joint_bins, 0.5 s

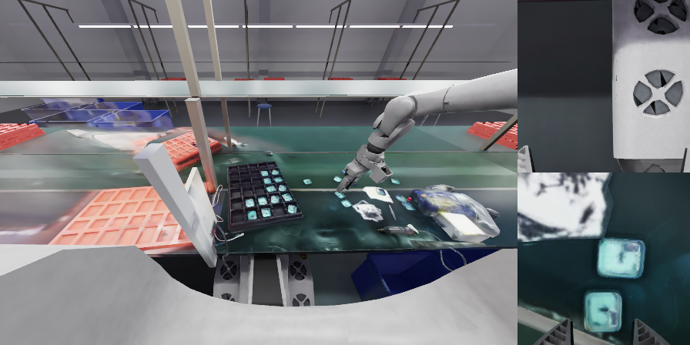R joints 29 -58 -135 -83 -86 58 -11, 278 -392 56, 13 6 -99, -41 91 0, 47. L joints 151 1 -9 -121 -1 33 -8, -176 288 -242, 37 0 -93, 0 -100 0, 118. Base. Camera -229 24 564, 78 0 -63, 0 -100 0

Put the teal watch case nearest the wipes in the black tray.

121 130 127 131 127 119 126 102 128 128 128 128 128 128 128 252 128 128 128
